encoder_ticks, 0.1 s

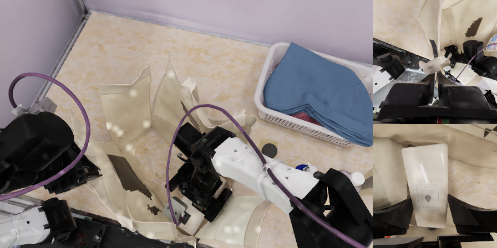R joints 56 112 78 -61 -19 -102, 170 -11 39, -35 12 -93, 39 92 -3, 86. L joints -47 46 72 -86 -14 -83, 109 202 261, 51 -18 -84, 51 -73 46, 6. Camera -11 -4 801, 44 9 -89, 24 -97 2
2685,3319,2931,1350,1828,889,86,1517,2566,2865,1065,1884,1107,6

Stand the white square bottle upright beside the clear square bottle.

2685,3310,2930,1350,1834,881,87,1501,2568,2870,1056,1856,1094,0
